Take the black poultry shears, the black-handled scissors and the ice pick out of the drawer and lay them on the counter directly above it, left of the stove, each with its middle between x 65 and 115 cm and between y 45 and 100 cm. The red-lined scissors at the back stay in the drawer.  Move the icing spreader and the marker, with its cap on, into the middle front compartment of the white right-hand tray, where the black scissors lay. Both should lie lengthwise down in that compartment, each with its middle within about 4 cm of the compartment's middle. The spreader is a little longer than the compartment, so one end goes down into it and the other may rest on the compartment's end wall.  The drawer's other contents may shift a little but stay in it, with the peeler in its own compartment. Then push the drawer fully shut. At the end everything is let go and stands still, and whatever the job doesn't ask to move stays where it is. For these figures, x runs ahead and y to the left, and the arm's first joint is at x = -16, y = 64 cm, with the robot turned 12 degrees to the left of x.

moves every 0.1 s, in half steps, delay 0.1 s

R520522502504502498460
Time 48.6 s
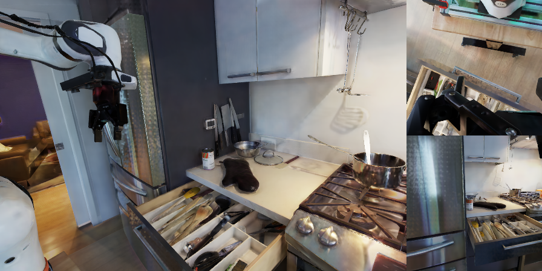C514 R426538391498595468412513545088e368477310

R539544506509504496460
R543548506509504496461
R556560505511506495470
R564564504512506493480
R571570506514506492488
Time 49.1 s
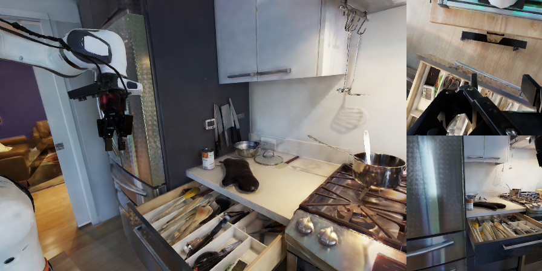C514 R431545392498596473413512548053e368476311

R559558502510504494500
R560558504510504494500
R565560506512504493500
R572568507514504492500
R560556504511504495500
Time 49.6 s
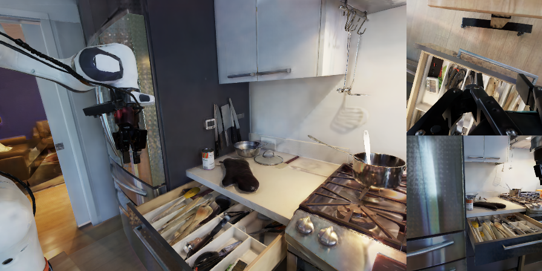C514 R441557394501598481416512553046e369476312

R561560501509502496500
R564562504510502494500
R572568507512504493500
R560556504510502494500
R562558503510502494500
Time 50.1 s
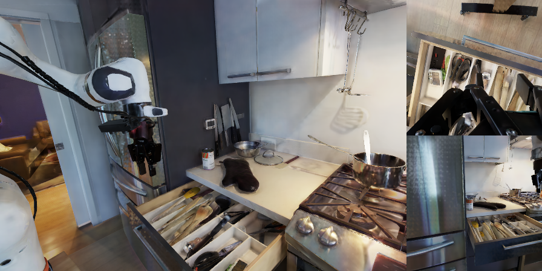C514 R452568396504599488419510557046e372474316

R564562504512502493500
R571568506512502493500
R561558501509502496500
R564560502509502496500
R567562505510502494500
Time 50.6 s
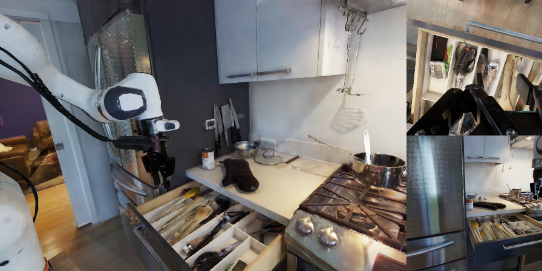C514 R461579397507600495421509561046e377472321

R574570507512502493500
R560558504510502494500
R562562503510502494500
R566564503510502494500
R571570506512504493500
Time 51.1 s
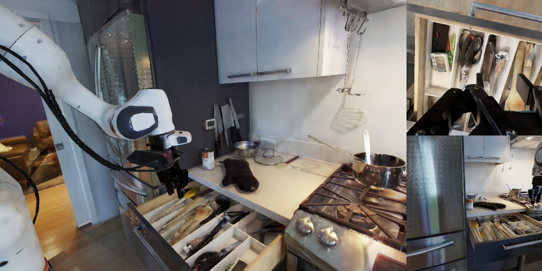C514 R471590399510599502424507564046e386470329

R560558504511502495500
R561562506511504495500
R564564509513504495500
R572570512515504494500
R562558509511504495500
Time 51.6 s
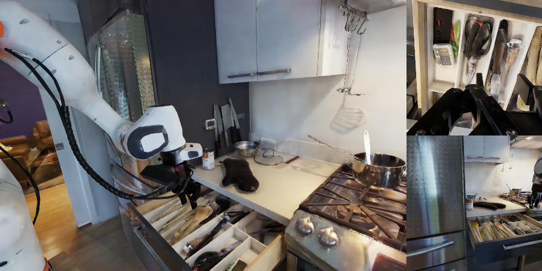C514 R481601400515599508426505567046e396470337

R565562510511504495500
R566560514511504495500
R567558516511502495500
R564556515509502494500
R553542513507502495500
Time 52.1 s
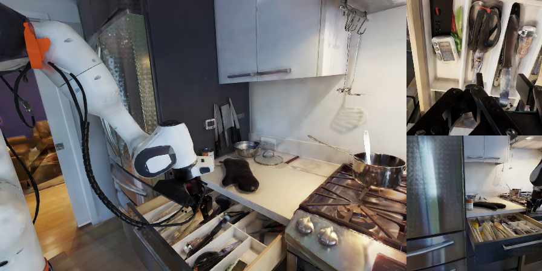C514 R489611400516598515428502570046e406472347

R546536512506500493500
R538528515506500493500
R535524512505500496500
R533520508505500496500
R533516506
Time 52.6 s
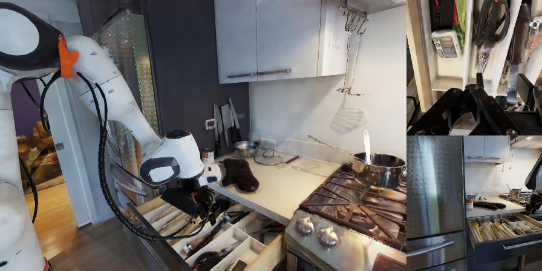C514 R496619402519597518430500571046e413476355

R533516506505500496500
R530516505505500496500
R530516505504500494500
R526512505
R521508504
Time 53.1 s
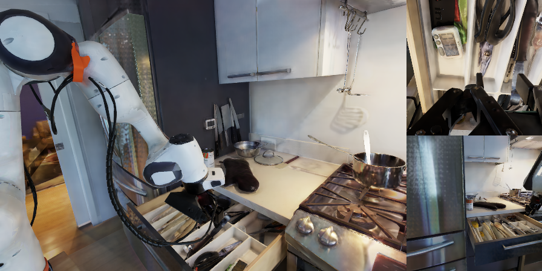C514 R499621402519596520430499572046e417478358

R517502504
R515500505
R514498503
R514498503
R512498502
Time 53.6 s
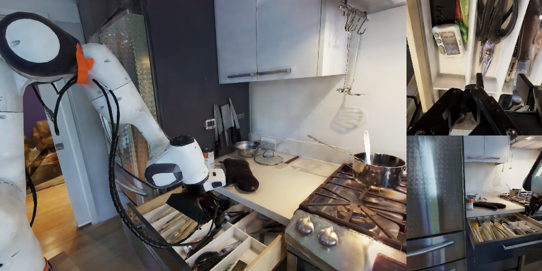C514 R500622402520596520430500572046e418478358

R509500501
R504500500
hold
hold
hold
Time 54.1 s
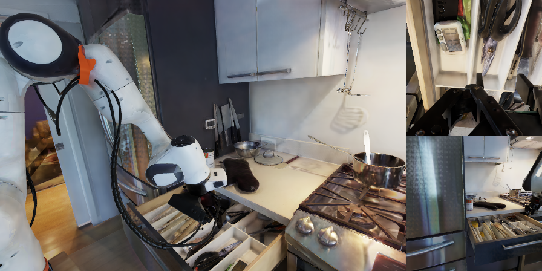C514 R501622403521596520430500571046e419479359

hold
R506526510
R515552522
R525576531501498502500
R533594534
R538598534
R540602534498498501500
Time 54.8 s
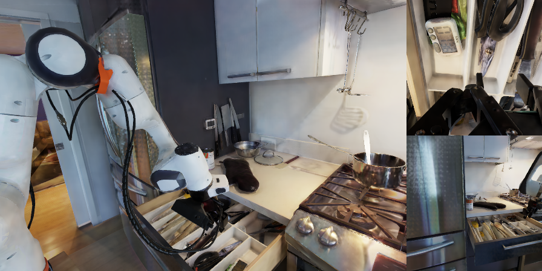C514 R503631407521596521429500571046e426484363

R535602533
R532592530
R524588521
R518578512
R512568508
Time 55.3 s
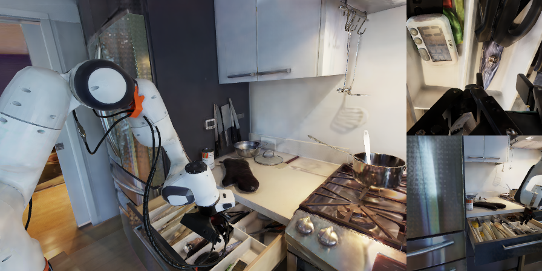C514 R507648411520596520429500570046e440497369

R510556504
R509546505
R509536505
R506528504
R506522504
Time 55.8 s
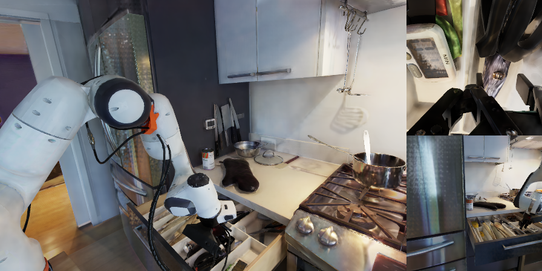C514 R507658411520596520429500571046e448505369

R504520505
R504518505
R503520503
R505516502
R505510502
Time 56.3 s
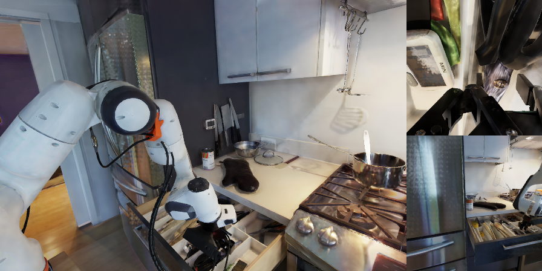C514 R507662411520596520430499571046e450508368

R506504504
R506500504
R505500502
R503500503
hold
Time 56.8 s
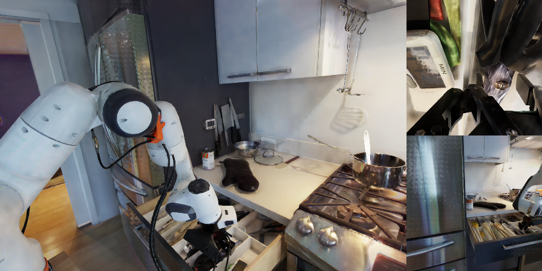C514 R508663411520596521430500571046e451509368

hold
hold
hold
hold
hold
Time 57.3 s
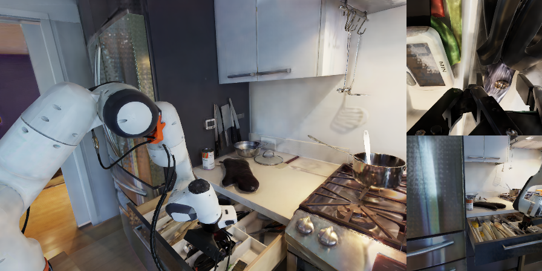C514 R508663411520596521428500570046e452510368

R499500498500500500460
R499500498500500500460
R499500498500500500460
R497500499500502500466
R497500499500502500468
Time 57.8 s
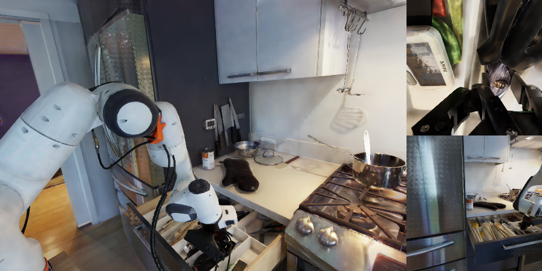C514 R508663411520596521428500570033e452510368

R497500499500500500468
R497500499500500500468
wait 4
R494480496
R489460494
R488418492
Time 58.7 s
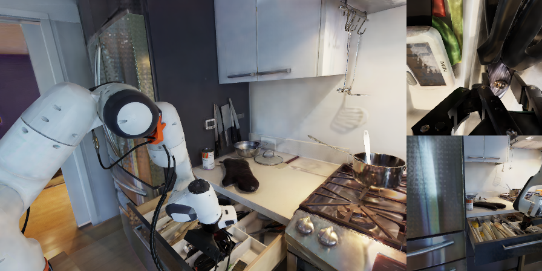C514 R508663411521596521428500570033e451509368

R491378493
R502342499
R509320505
R503354507
R505358513
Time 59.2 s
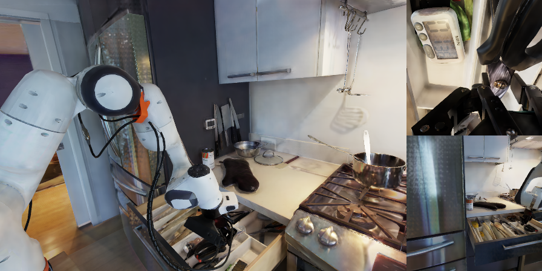C514 R511646411522595520428502570033e441498368

R512362514
R518372512
R521374515
R510408515
R503438512
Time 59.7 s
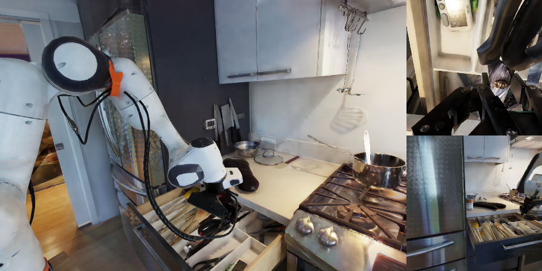C514 R516626413522595520428502570033e428487367

R495464509
R492478507
R492480507
R494480507
R497480508
